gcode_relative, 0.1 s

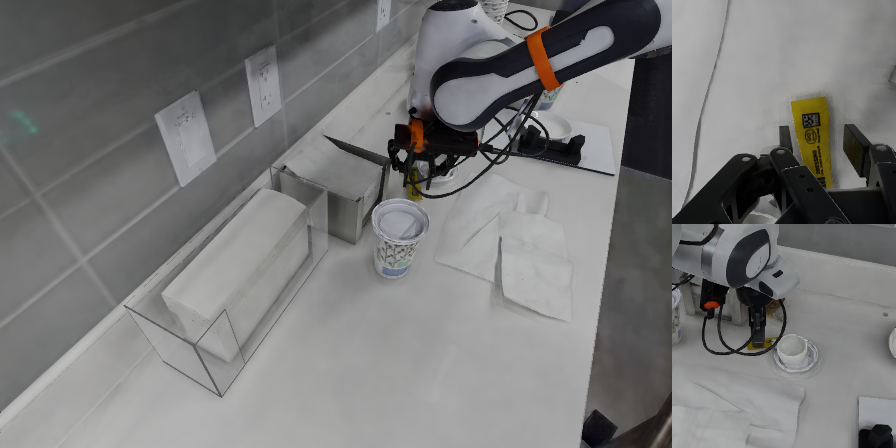R 653 74 31, -1 0 -100, 74 67 -1, 43. Camera 269 606 584, 52 -43 -74, -62 -79 2

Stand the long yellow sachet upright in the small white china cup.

G91 G1 X0.1 Y0.0 Z-2.1 A0.0 B0.0 C0.0 S42.9
